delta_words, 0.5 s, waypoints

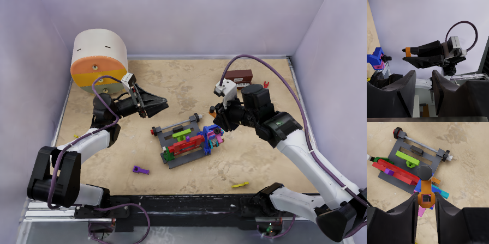R 122 719 417, -61 59 53, 67 3 74, 23. L -65 680 456, 92 -9 39, -9 -100 -2, 25. Camera 966, 0 87 49, 100 0 0

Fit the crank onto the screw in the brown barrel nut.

R right 6 down 33 near 11 tipnear 1 ccw 6 tipright 4 close 23 L right 0 open 1
